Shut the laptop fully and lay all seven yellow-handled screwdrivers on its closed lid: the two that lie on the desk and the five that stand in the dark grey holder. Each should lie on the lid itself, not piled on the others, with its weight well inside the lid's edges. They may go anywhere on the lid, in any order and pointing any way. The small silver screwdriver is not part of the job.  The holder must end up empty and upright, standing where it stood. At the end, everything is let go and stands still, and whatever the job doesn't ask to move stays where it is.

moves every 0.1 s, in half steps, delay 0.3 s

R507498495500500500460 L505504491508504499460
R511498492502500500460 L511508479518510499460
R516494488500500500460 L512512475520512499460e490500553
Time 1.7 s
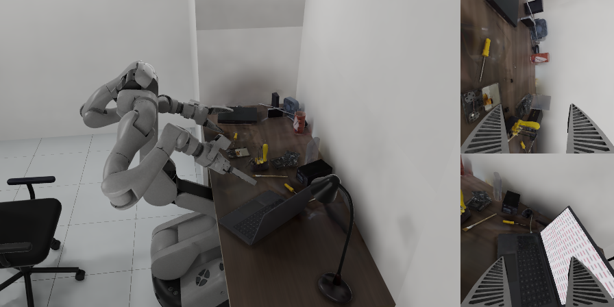C534 R512753573575565513544465417119e409717500 L492760701592537513537407503119e331724665

R519492483502498500460e485480494 L512512475520512499460e488500569
R518494484504496501460e479482495 L510514475524514500460
R510506485505498505460 L509512477524514500471
R515500482504498503473 L509512479522512499487
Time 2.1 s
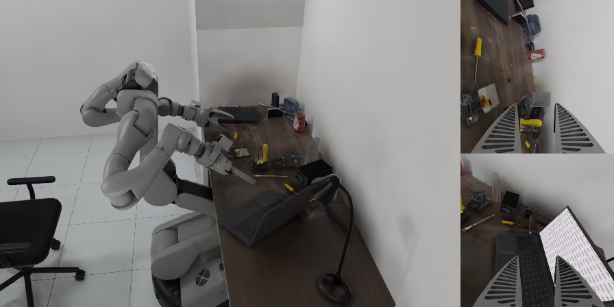C534 R515752572575565514545465418055e409717501 L494761698593534512535407490054e331724669

R522494477504498501493 L512510475522512499500e502508539
R526492477506498501500e488492498 L512510473522514499500e504510541
R518492484e487478494 L508506487514508500500
R510502487504498503500 L508506489512506500500
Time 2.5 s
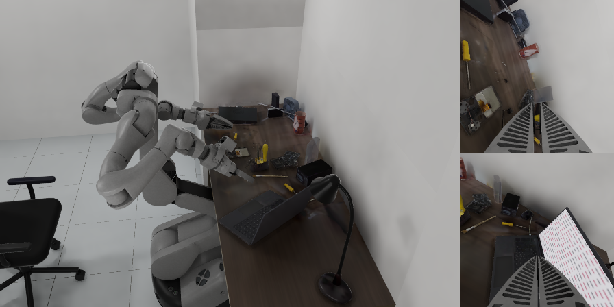C534 R517752569573566518548469418000e406716500 L496763694594532509533410472011e330725677

R516500484504496503500 L509508483518510499500
R524494477506498503500 L509508479520512499500
R523492479e493482495 L509508483516510498500
R523492479504498501500e491478495 L509508483516510498500
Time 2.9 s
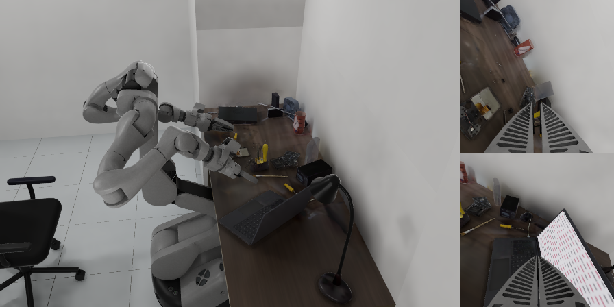C534 R521750566573565521550472418000e404714500 L498764691595530506530413460012e331726682

R518500484506496503500 L509508483518510499500
R521496481506496503500 L511506483518510499500
R523492481506496501500 L511506483518508499500
R516494488 L508504489510506499500
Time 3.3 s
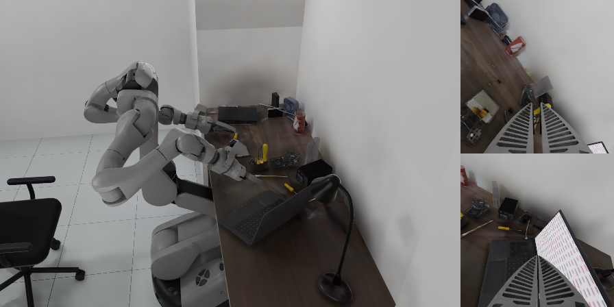C534 R526749563571565525552475418000e404712499 L499766687596529503526419448012e332728685

R516496488504498501500 L507504491510506499500
R521496483506498501500e499484496 L508506487514508498500
R523494481506498501500e501482494 L509508481518510499500
R521496481506496503500 L511508483518510499500
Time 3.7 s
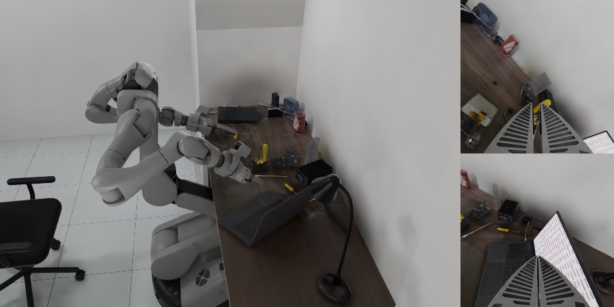C534 R529748560570565529554478419000e404712499 L501767685596528501523424439012e334729688

R514498488 L507504491512506500500
R518496486502498500500 L508504489512506500500
R520494485504496501500 L508508485516508498500
R523494481506496501500 L509510483518510499500
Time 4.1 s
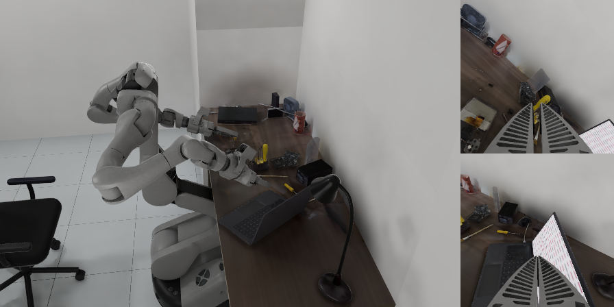C534 R533747557568565533556482419000e404709498 L503768682596527499519431430012e336731691

R523494481506496501500 L510508485518510499500e514508530
R516498488 L508504489510506499500
R514500488504498503500 L507504491512506500500
R518500486504498503500 L510506489516508498500
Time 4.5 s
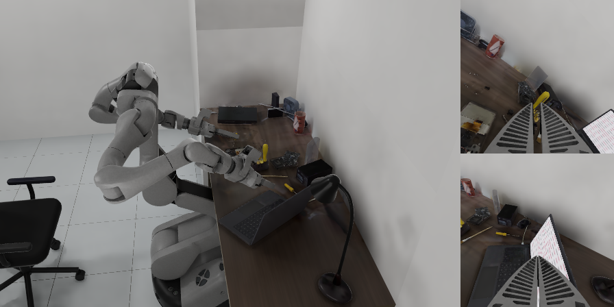C534 R537746554567564537558484420000e406708498 L504769679596527496514439422012e337733694

R523498481506496503500 L510512485518510499500
R523496483506496503500 L511510483518510499500
R516500488 L508506489512506500500
R514502490502498500500 L508508489512508500500
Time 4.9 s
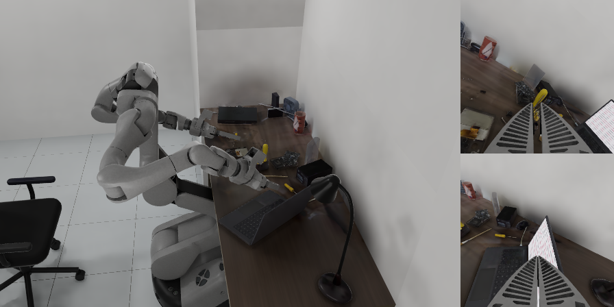C534 R540745551566564540560487421000e408707498 L506770677596527494510447416012e340734698

R516500484504496501500 L510512487516510500500
R521500481506496503500 L512512486520510499500
R521500483506496503500 L512510486518510499500
R521502483504496501500 L512510488518510499500
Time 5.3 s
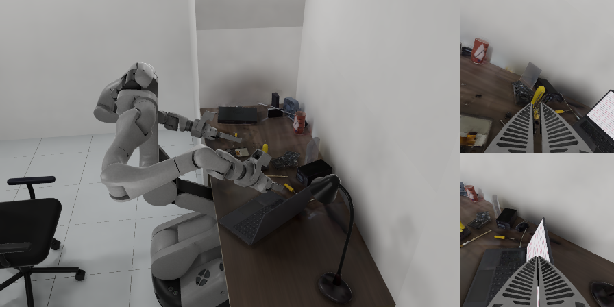C534 R544744548565563543562490422000e411706497 L507772675596527491505455411012e342736702

R519504481504496501500 L514512488520510499500
R517504482504496503500 L512512488518510499500
R517504482504496503500 L512510490518510499500
R510504489 L507508493512506500500
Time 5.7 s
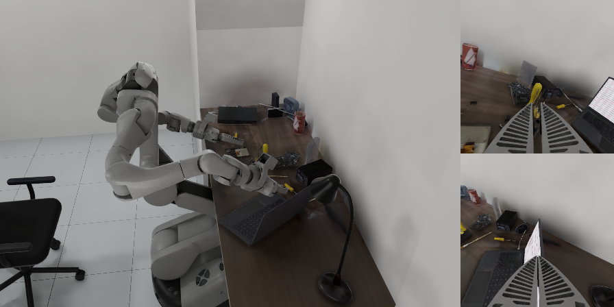C534 R548743545563562547564493423000e415705497 L510773672595527488498466406012e346737706

R507504491 L509508493510506499500
R508506489502498500500 L509510495512506500500
R510508487504498501500 L511510496514508500500
R510506487 L509510495512506500500
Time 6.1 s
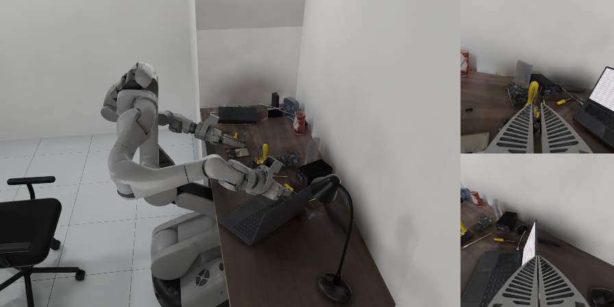C534 R551743542561562550565496425000e418704497 L512775670595528486493476403012e350739710

R510504489502498502500e516508502 L508508497512506500500
R507504491e518508505 L509508495510506499500
R511490492502500498500 L507506497508504499500
R507498493 L506506499508504499500
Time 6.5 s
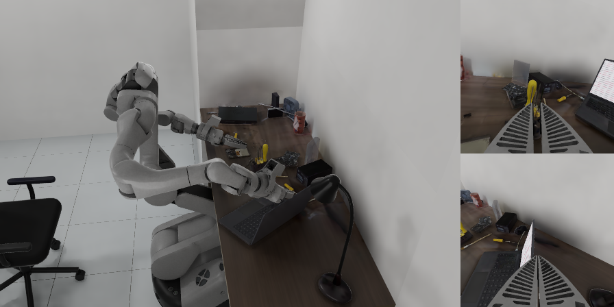C534 R552744540560561552566498425000e419704497 L513776669594529484489483402012e353740712

R507502493 L506508501508504499500
R507500495502498500500 L506508503508504499500
R507500495 L506506503508504499500
R507500495 L506504503506502499500
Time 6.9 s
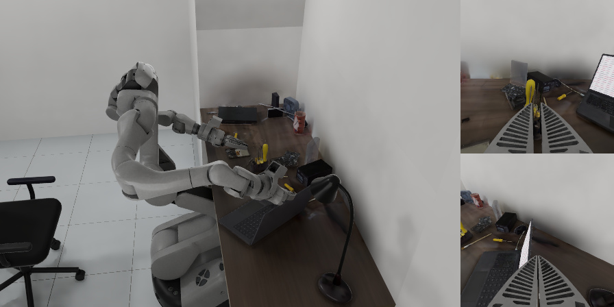C534 R554744538560561552567499425000e421704498 L515777669594529483486488402012e355740714

R505502495 L506504503506502501500
R503502494 L506504503506502501500
R503502494 L506502503506502499500
R505502497e510512503 L506502503506502499500
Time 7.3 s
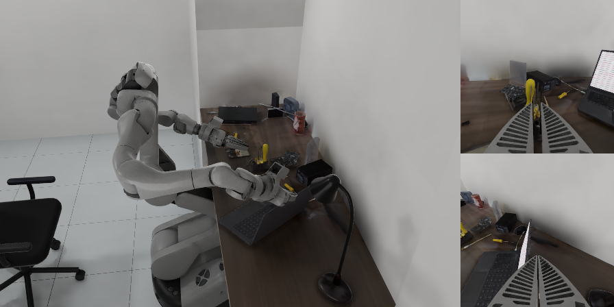C534 R555744537559560553567500426000e422704498 L516778669594530482484492402012e356740716

R505502497e512512504 L506504503506502499500
R509488495502498498500 L506504501506504499500
R505498493 L504504501
R505500493 L504504503506502499500
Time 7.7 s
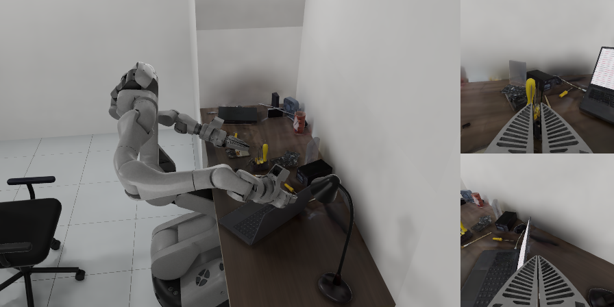C534 R555745537559561553567500426000e423705498 L517779669594530482483495402012e358740717

R505500495 L505504505506502499500
R505502497 L506504503
R503502496 L504502503504502501500
hold
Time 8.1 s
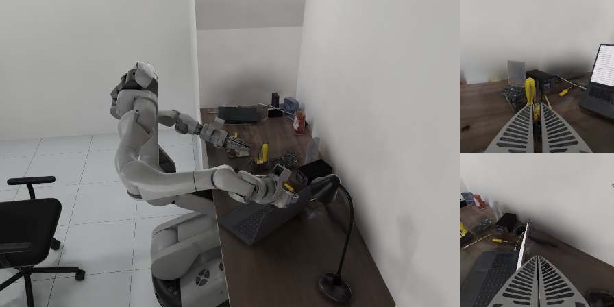C534 R556744536559560554568500427000e425705498 L517780669593531481481498402012e359740718

Re504512503
Re504512503 L502496500
R504492501 L502496500
hold
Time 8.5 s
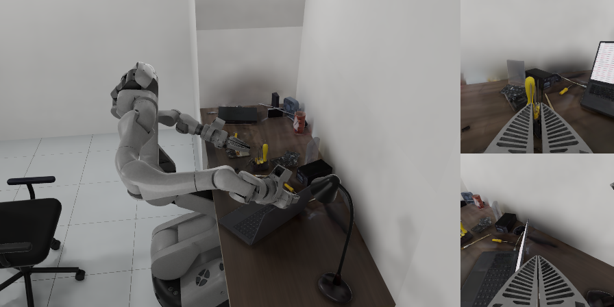C534 R556745535558560554568500427000e425705499 L518780669593531481480499402012e360740719

hold
hold
hold
hold
hold
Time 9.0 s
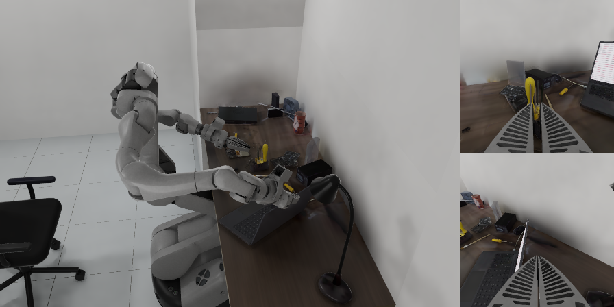C534 R557744535559560554568500427000e425706499 L518780669593531481480500402012e360741719

hold
R498512500
R498524502
R502526500
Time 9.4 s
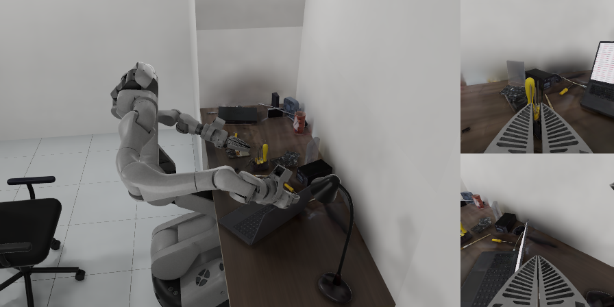C534 R557744535559560554568500427000e425706499 L518780669593531481480500402012e360741719

R502526502
R502526500
R500528502
R500520500e499520504
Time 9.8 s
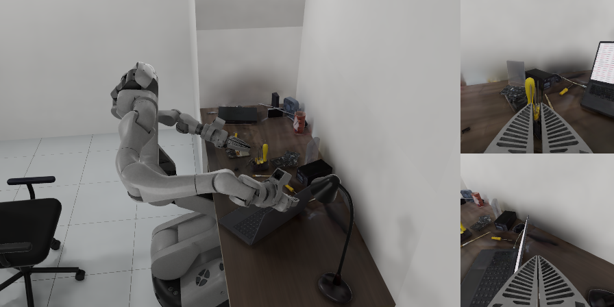C534 R556749536558560554568500427000e425707499 L518780669593531481480500402012e360741719

R495516507e495526505
R496500516
R494504513
R488500512
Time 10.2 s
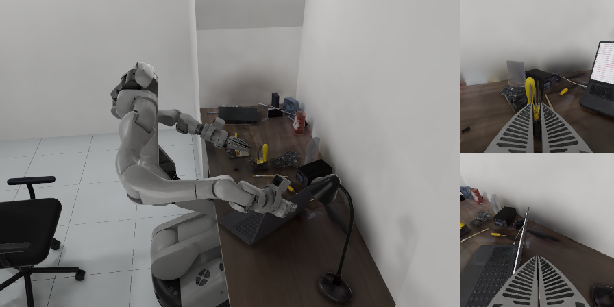C534 R555755536558561554568500427000e424710499 L518780669593531481480500402012e360741719

R481496519
R484498516
R484498516
R481496519e489520504
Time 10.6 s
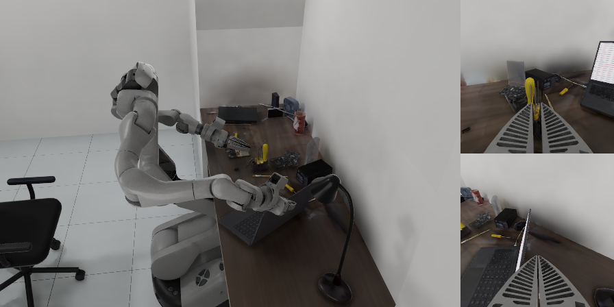C534 R554754539559560554568500427000e422712500 L518780669593531481480500402012e360741719

R482498516e491520505
R483496518
R481496521
R481496519
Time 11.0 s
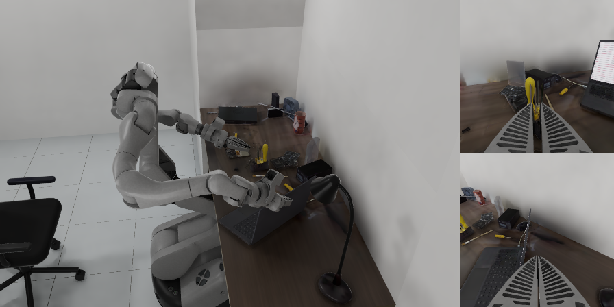C534 R551753542559560554568499427000e419714500 L518780669593531481480500402012e360741719

R481494519
R479494521
R478494523
R478496525
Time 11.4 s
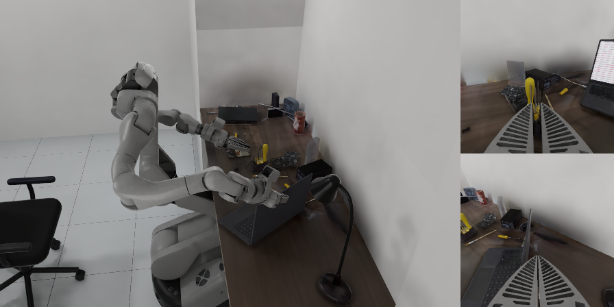C534 R548753545559560554568499427000e417716500 L518780669593531481480500402012e360741719

R478498525
R478498525
R483498520
R481500519
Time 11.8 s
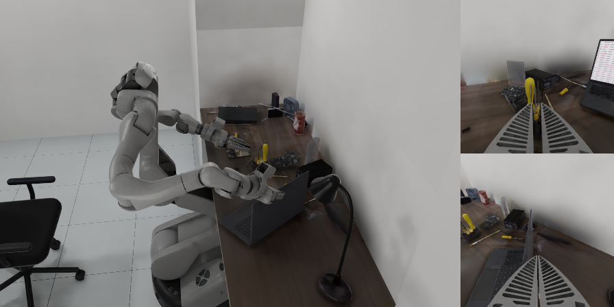C534 R544752549559560554568499427000e415718501 L518780669593531481480500402012e360741719

R478500523
R478502525502498500500
R478502523
R478504523
